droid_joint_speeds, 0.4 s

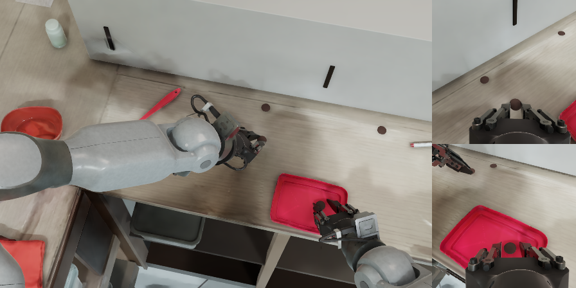R joints 54 33 -122 112 104 -2 16, 536 -200 16, 60 32 -73, 47 -88 0, 34. L joints 141 70 -83 -81 -116 19 -14, 644 -38 56, 51 -41 -75, -63 -78 0, 20. Camera 121 -44 1170, 40 8 -91, 21 -98 0

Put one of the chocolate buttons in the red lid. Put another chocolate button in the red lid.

[0.12, -0.03, 0.02, 0.02, 0.08, -0.12, 0.01, 0.57, 0.00, 0.10, -0.05, -0.21, -0.04, -0.07, -0.17, 0.90]
